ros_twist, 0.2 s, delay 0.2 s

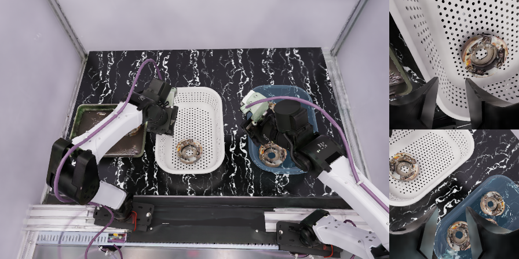R 251 -78 265, 60 63 -49, 79 -56 24, 41. L 269 194 122, 34 -14 -93, -12 -99 11, 40. Camera -161 -2 973, 47 10 -88, 13 -99 -4

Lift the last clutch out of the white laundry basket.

right_twist: {linear: {x: 0.000, y: 0.000, z: 0.000}, angular: {x: 0.00, y: 0.00, z: 0.00}}
right_gripper: {position: 0.041}
left_twist: {linear: {x: -0.012, y: -0.044, z: -0.004}, angular: {x: 0.05, y: -0.01, z: -0.06}}
left_gripper: {position: 0.041}
